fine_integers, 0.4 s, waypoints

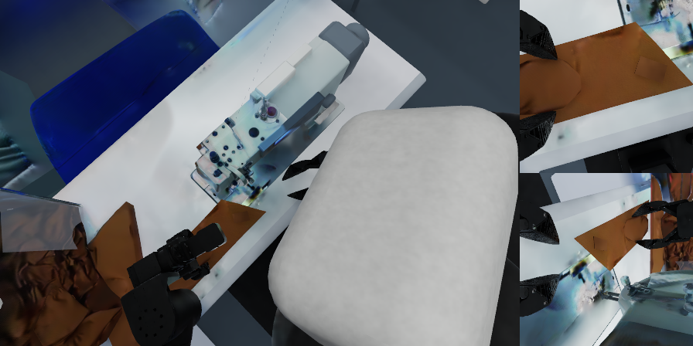R 206 -97 57, 39 72 -57, 88 -47 0, 39. L 255 189 22, -5 -17 -98, -96 28 0, 66. Camera 161 56 872, 15 -15 -98, -71 -70 0
20566,-9744,5660,-20811,-12516,-10870,3946,25517,18888,2172,17965,-23968,1513,6616

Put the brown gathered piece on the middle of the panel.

20572,-9750,5661,-20817,-12518,-10880,4076,25531,18907,2172,17976,-23965,1509,8796
